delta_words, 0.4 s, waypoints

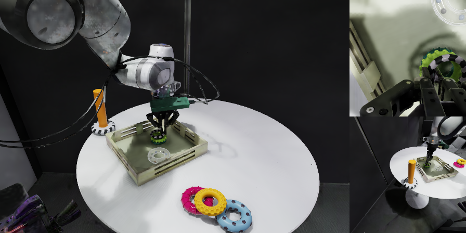R -49 499 773, -1 100 0, -97 -1 -25, 11. Camera 548, 0 49 87, 100 1 0

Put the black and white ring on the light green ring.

R right 2 down 1 away 3 tipaway 0 close 11
